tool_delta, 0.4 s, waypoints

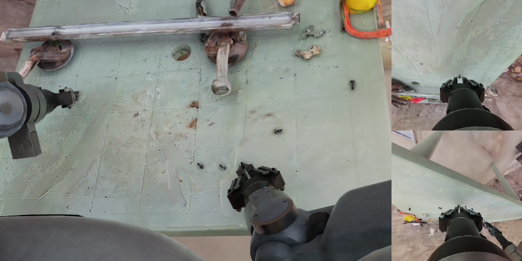R -122 833 435, -27 62 73, -93 2 -36, 6. L -481 829 648, 0 78 63, -100 0 0, 19. Camera 852, -21 83 52, 97 24 0

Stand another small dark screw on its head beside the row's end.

R501502500500500500495 L499501504500500500501
